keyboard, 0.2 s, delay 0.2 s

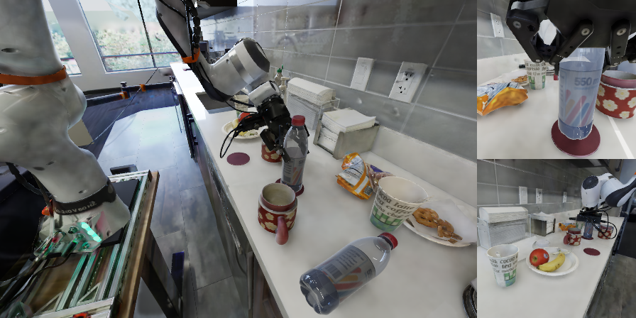R 149 289 439, 36 65 -67, -89 1 -47, 64. Camera 412, -2 56 83, 100 4 0

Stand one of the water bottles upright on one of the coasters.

> f1 z24
